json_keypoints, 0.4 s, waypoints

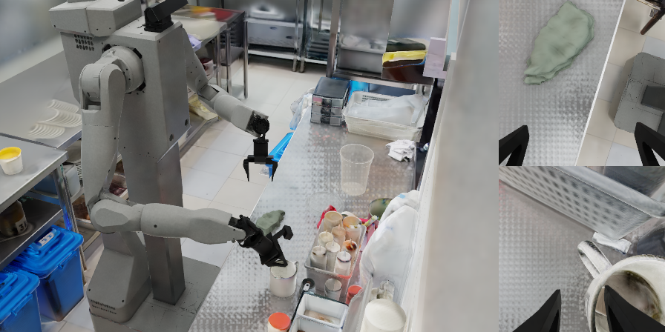R 636 -246 81, 56 34 -76, 52 -85 0, 36. L 428 97 138, 14 -40 -91, -95 -32 -1, 90. Camera 974 -1422 1302, -30 77 -56, 93 36 0
{"right": {"points": [569.1, -286.8, 172.1, 621.1, -222.0, 81.2, 650.2, -269.3, 81.2]}, "left": {"points": [410.8, 144.8, 246.4, 376.2, 79.5, 137.2, 480.0, 114.7, 138.2]}}

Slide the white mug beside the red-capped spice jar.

{"right": {"points": [569.0, -288.6, 171.3, 631.0, -239.1, 80.7, 641.5, -256.2, 80.8]}, "left": {"points": [410.8, 144.9, 246.3, 375.9, 79.5, 137.0, 480.1, 114.8, 138.1]}}
